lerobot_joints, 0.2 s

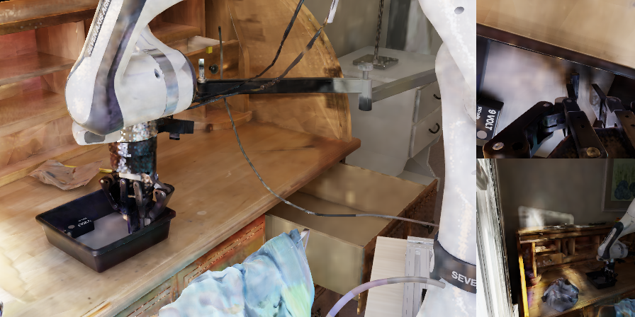R joints 19 28 -31 -128 28 150 -114, 516 -126 203, -1 1 -100, -99 15 1, 23. Camera 108 661 715, 26 -88 -40, -96 -28 0
{"j1.pos": 19.1, "j2.pos": 28.3, "j3.pos": -30.8, "j4.pos": -128.3, "j5.pos": 28.2, "j6.pos": 149.8, "j7.pos": -113.7, "grip.pos": 26}

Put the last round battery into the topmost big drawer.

{"j1.pos": 18.2, "j2.pos": 30.6, "j3.pos": -29.7, "j4.pos": -126.3, "j5.pos": 28.9, "j6.pos": 150.3, "j7.pos": -114.1, "grip.pos": 26}
